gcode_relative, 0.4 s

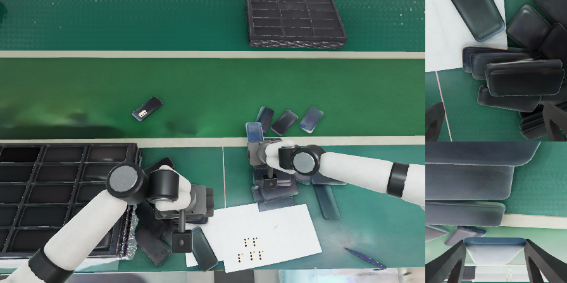R 500 -49 63, 53 4 -85, -10 100 -1, 53. L 302 180 139, -3 0 -100, 1 100 0, 89. Camera 187 128 754, 45 -3 -89, -4 -100 2

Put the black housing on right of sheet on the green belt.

T1 G91 G1 X16.2 Y13.5 Z-1.5 A0.0 B0.2 C-4.8 S41.9
T2 G91 G1 X0.0 Y0.0 Z0.0 A0.0 B0.0 C0.0 S89.4
